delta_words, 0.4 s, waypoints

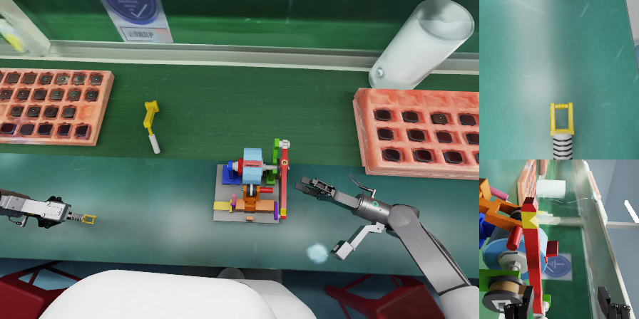R 165 637 154, -92 0 39, -1 -100 -2, 69. L -529 785 93, 19 98 -5, -16 -2 -99, 7. Camera 841, 0 94 33, 100 0 0

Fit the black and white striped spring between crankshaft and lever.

R right 0 open 1 L right 104 up 11 away 70 tipaway 19 ccw 6 tipright 14 close 7
